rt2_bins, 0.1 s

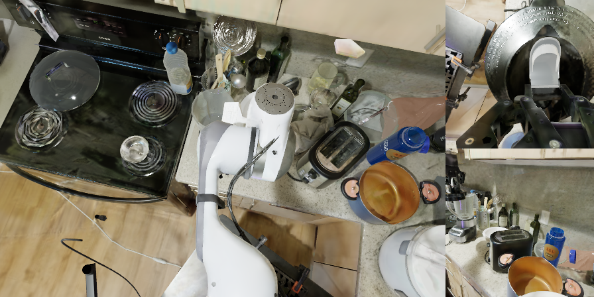R 373 284 401, 4 2 -100, 89 45 5, 39. Camera 107 213 1213, 24 18 -95, 58 -81 0

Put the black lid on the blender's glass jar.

0 135 149 126 128 127 127 254
